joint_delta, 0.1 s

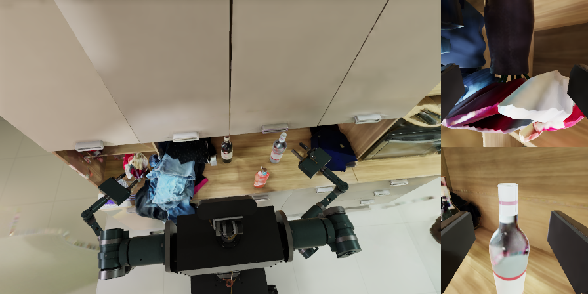R joints -97 98 148 -111 92 92 -80, 465 -429 268, 82 57 -1, 57 -82 1, 56. L joints 76 83 -130 -70 107 -80 92, 461 508 115, 74 -63 -24, 65 76 -1, 79. Camera -135 19 1393, 50 -3 -86, -10 -99 -2

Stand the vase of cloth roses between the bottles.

R500498499509500500494501 L440511581593516558536501
